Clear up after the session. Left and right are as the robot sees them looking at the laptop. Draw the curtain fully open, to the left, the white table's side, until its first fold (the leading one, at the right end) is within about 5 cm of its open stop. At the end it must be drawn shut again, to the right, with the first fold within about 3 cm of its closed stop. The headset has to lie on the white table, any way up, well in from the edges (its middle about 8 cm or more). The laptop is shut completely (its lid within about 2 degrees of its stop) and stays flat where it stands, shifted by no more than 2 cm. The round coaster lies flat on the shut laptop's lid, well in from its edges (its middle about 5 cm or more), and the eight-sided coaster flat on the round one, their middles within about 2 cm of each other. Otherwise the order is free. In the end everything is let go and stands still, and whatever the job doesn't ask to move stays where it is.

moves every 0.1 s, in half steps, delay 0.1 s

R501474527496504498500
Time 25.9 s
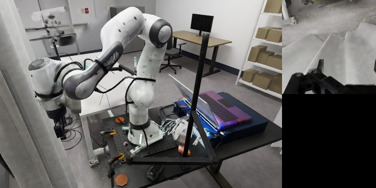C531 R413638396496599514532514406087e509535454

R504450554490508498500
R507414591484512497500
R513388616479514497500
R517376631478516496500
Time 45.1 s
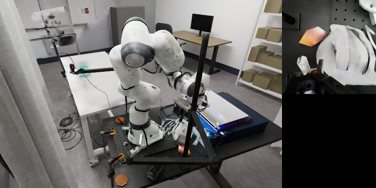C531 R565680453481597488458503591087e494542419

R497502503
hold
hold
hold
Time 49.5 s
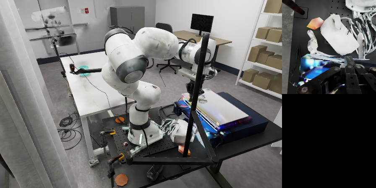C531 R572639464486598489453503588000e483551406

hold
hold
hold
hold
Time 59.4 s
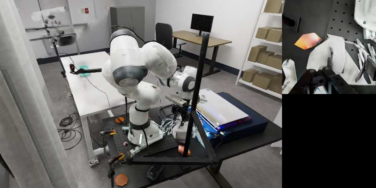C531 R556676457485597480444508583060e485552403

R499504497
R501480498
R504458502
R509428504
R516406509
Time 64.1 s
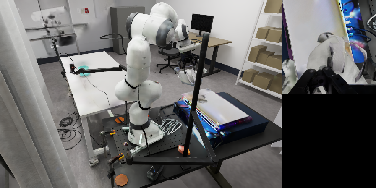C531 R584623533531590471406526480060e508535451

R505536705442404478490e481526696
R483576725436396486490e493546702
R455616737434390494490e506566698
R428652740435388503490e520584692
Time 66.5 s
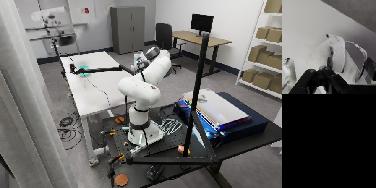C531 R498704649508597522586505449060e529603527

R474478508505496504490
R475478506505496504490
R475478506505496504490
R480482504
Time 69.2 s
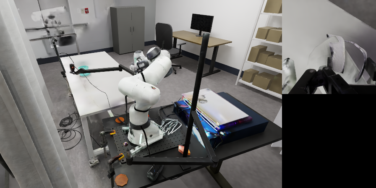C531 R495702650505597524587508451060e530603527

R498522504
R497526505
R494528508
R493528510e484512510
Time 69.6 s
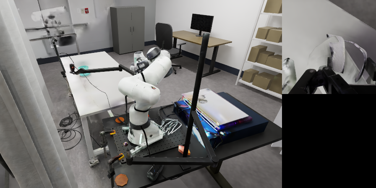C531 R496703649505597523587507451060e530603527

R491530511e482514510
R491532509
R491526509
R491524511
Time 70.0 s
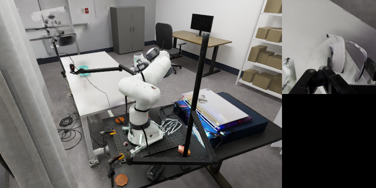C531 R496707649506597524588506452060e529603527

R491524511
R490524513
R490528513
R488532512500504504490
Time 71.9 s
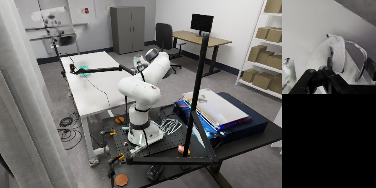C531 R496710649506597524587506452064e528605528

R499502497500500500520
R496510494497500501511
R494514493
R500484487
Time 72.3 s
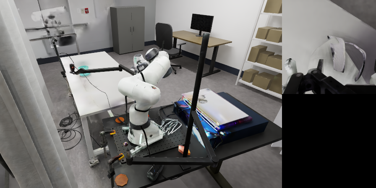C531 R496709649507597525588506452087e528604528

R506454483
R513412477
R517378468
R519376463e518394460
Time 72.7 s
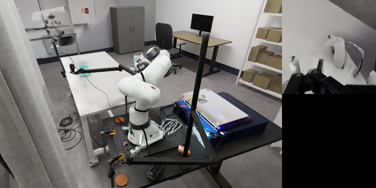C531 R496703649506596526588508452087e530600526

R517388459e509396460
R513418462
R511444467495498496500
R507470475495496497500
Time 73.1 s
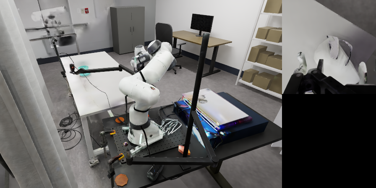C531 R498687646506596526587508451087e532589522

R506488483
R503496488
R502496492
R503496495
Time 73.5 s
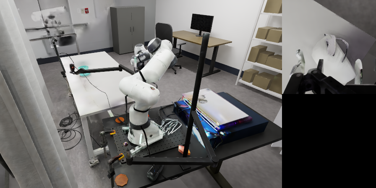C531 R498685644507597525587507451087e532585520

R502494496
R502494496
R503494499
R500494500
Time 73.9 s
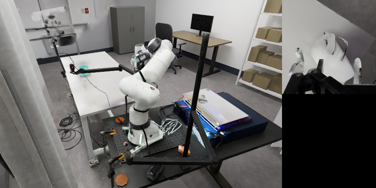C531 R499684643506597524587507452087e532585520

hold
hold
hold
hold
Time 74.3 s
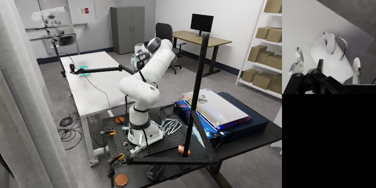C531 R499684643506597524588506452087e532584520

hold
R498500499500502500500e498498499
R495494491499506497500e489486499
R491484481494514493500e474468499
R489468466493522486500e454446494
R488446455492534479500e430420490
R492424441493544473500e411398479
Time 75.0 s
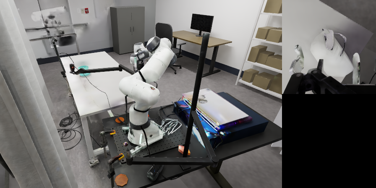C531 R497682640508598520585504448087e530581519

R497396430495554467500e393380464
R504368418499562464500e382368446
R508340407506572463500e377362424
R509314394514580465500e375360399
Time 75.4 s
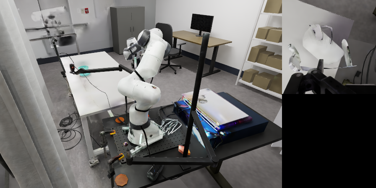C531 R494669630524597510569491428087e517567516

R506294382521586468500e379364374
R498280365528590473500e387372349
R490274348532594482500e401384327
R480274332537596491500e420398309
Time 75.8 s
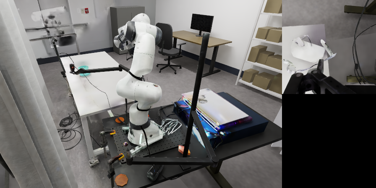C531 R492639614539592502532489406087e500549500

R471284319539596500500e442416295
R464302310539592511500e467436289
R458324305537588519500e491454289
R458348305533582528500e512474296
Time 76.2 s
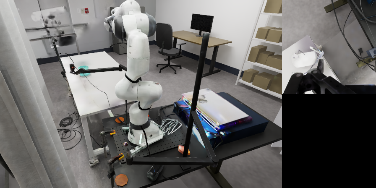C531 R485605587537593498485504401087e491537473

R459372312529574533500e530490309
R462396324523566537500e544504327
R466416339516556538500e553516351
R471436361510548535500e557522376
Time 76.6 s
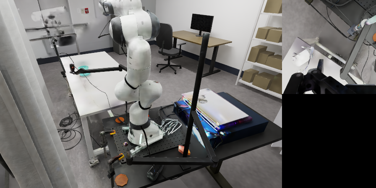C531 R477583558519598499449509414087e493535446

R477454386506538531500e554524402
R484470416504530524500e546520429
R488486448501522516500e535514457
R495498478500514509500e522508481
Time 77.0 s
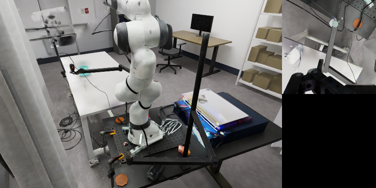C531 R473573539502600500435502424087e500538430

R498506499501510503500
R500508509500508500500
R500506513500508500500
R500504515501508498500
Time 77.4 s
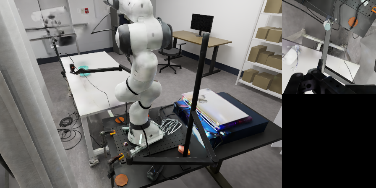C531 R472573536500600500433500426087e502539427

R500500515501508498500
R500500515
R501500516
R504500515
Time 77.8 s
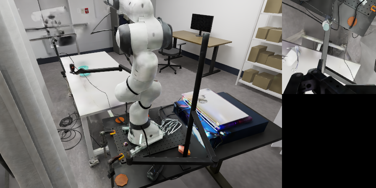C531 R472574536499600499431499427087e502539427

R505498513
R505496509
R505494504
R502494501
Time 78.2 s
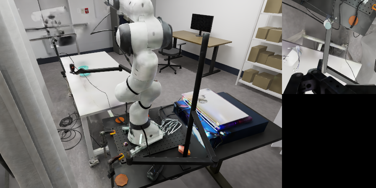C531 R472574538500600500431499428087e502538428

R502494501
hold
hold
hold
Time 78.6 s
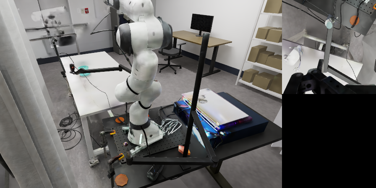C531 R472574538500600500431500428087e502538428

hold
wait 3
R480524476495504497460
R462546454490508493460
R434578428485514489460
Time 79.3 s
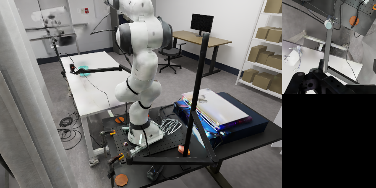C531 R472574537501600499430500429079e502538428

R415604406481518485460
R408620394479520484460
R410626388478522486460
R422634392478524486460
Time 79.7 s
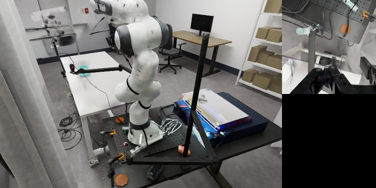C531 R459587526510599489425500434041e500538427

R433642397478526486464
R450656413484520491474
R457666430491516496483
R476678447496510500493
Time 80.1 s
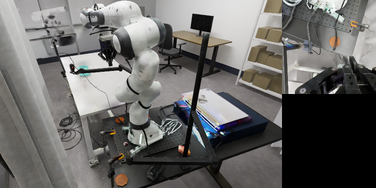C531 R449607512518596477419501441003e498539426

R490684456498508504500
R503688464500508504500
R512688470500506504500
R515688472501506503500
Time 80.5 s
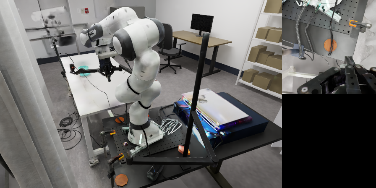C531 R446632507518595475418501443000e497539427

R516688474501506503500
R516688474500506504500
R516688474500506504500
R516688474498506504500
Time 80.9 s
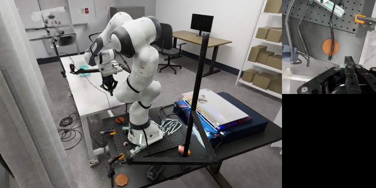C531 R448658505518596476418501442000e494537433

R518688475499506502500
R515666476497508501500
R518646480497508501500
R517610488497506501500
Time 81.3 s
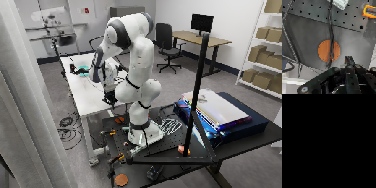C531 R450683502517596477418500443000e488535449

R517584492
R515552496
R514530498
R513514501
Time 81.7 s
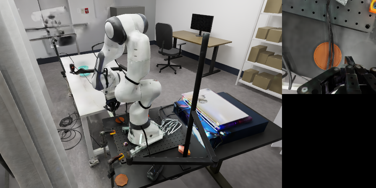C531 R450695500516595474418499443000e483536464

R511506505
R511504505
R512504503
R513504501
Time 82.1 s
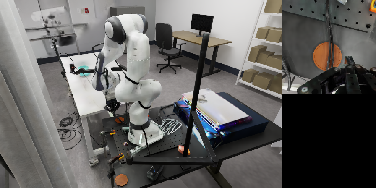C531 R450696500516595475417499444000e483536466

R512504499
R510504498
R506502496
R503500497
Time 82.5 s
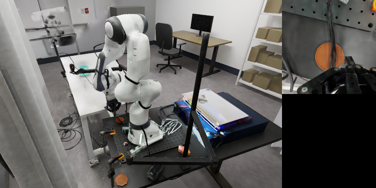C531 R451696500516596475417499445000e483536466

hold
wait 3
R503504499
R505508498
R505512498
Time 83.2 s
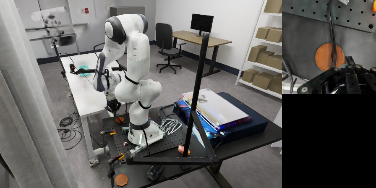C531 R452697500516596475417499445000e483536466

R506516496
R506520496
R504520495
R505524494
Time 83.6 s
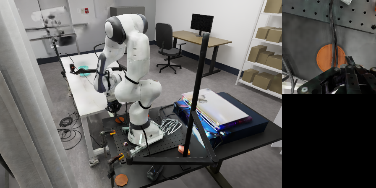C531 R453698500516596477417500444000e482536467

R505524494
R504524495
R504524495
R504524495498502499500
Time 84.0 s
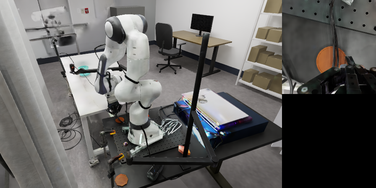C531 R454700499516596477417500444000e482537470

R506524496
R506524496
R506522496
R503520497
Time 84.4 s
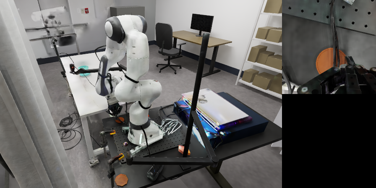C531 R454703498517596477417501444000e481538473

R503520499
R503518499
R502518501
R502518501
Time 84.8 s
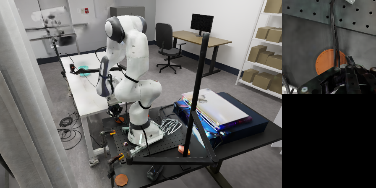C531 R454704498517596477417501444000e481538476

R502518501
R499518502
R499516502
R497516501
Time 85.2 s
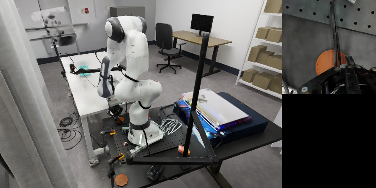C531 R455706498516596477417501444000e481539478

R497516503
R497518503
R497518503
R497516503
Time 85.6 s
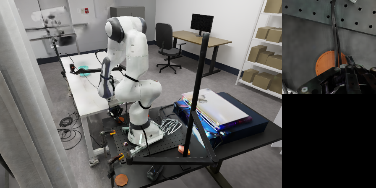C531 R455707498516596477417501444000e481540480

R494512504
R494510504
R494510504
R494510504
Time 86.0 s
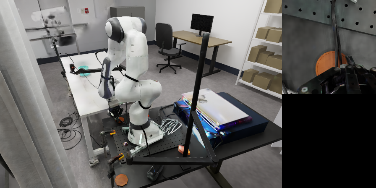C531 R455707498516596477417501444000e481540481

R500500500500500500500
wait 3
R492500498
R484500497
R472500494
R458500490
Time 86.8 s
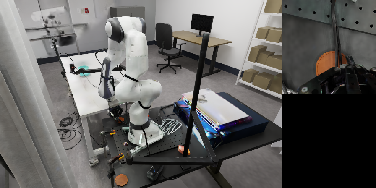C531 R455707498516596478417501444000e480540481

R449500487
R445504486
R445508486
R445510486
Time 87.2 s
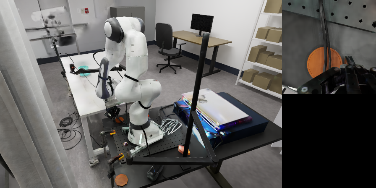C531 R449707497516596479417502444000e478540481

R448512485
R453512487
R459512488
R471512491
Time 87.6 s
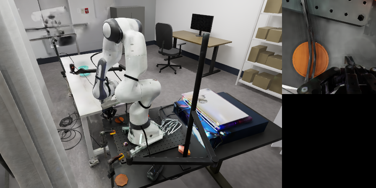C531 R443708496516597479417501444000e476542483

R474514490e483514523
R468516488
R466514487
R465516484e479518528
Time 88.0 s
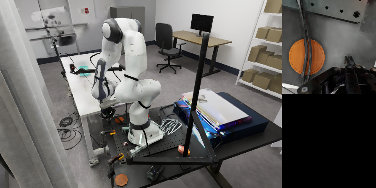C531 R441708496516597480417502445000e475542483

R463512485
R467512485
R470506484e482514520
R472504485
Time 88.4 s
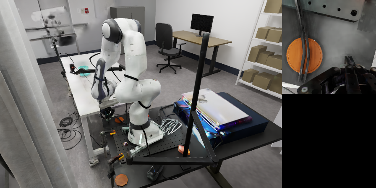C531 R439708496516597480417502445000e475542483

R480506486
R500500500500500500500
R500500500
hold
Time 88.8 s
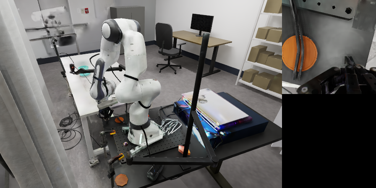C531 R437708495516597480417502444000e474543484

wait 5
R504484502500500500540
R506466505500500500540
R524454511500502500540
R543446517498502499540
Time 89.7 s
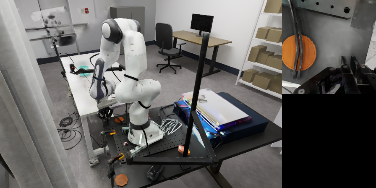C531 R437707496515597480416501445017e475542482

R562456524498504499540
R574468525498504499540
R578478522496506498539
R579484521496506498530
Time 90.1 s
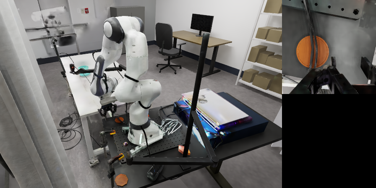C531 R442703499514597479414501448053e479539477

R577486520496506498521
R576488522496506498512
R569496516496506500500
R562504513496506500500
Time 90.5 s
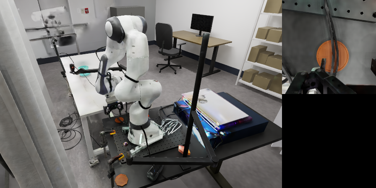C531 R452702503513597478412501453079e482538476

R547518504
R529530498
R516534494
R509536491
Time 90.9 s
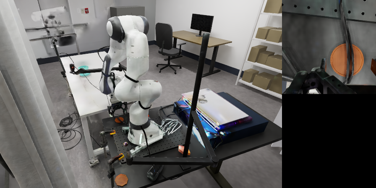C531 R458704505513596477411501454079e483539478

R505532494
R503526497
R501520498
R497516501
